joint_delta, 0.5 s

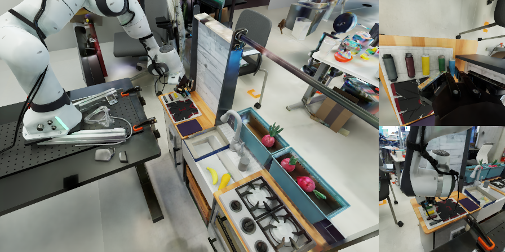R joints 30 64 -8 -99 45 183 67, 639 178 25, 34 2 -94, 94 8 34, 16. Camera 272 -754 811, 25 63 -74, 93 -38 0

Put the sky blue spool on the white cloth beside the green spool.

R501502500498503501497484
